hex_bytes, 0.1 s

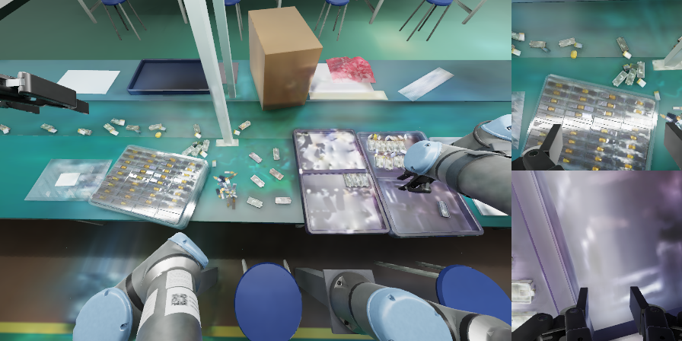R 559 589 242, 0 100 0, -26 0 -96, 39. L -372 232 251, -2 88 48, 100 2 1, 88. Camera 640, 0 89 45, 100 0 0

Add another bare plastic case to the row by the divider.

8C07CB7FE8027FF9A98F4800800800800800800000
